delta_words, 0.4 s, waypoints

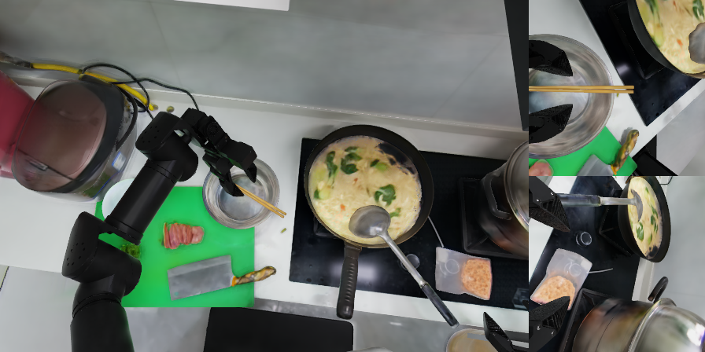R 527 832 -4, -22 59 78, 97 2 26, 92. L -47 905 295, 39 87 -30, -61 0 -79, 42. Camera 1021, 0 94 34, 100 0 0

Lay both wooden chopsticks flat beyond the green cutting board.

L right 21 down 47 near 15 tipaway 0 close 11
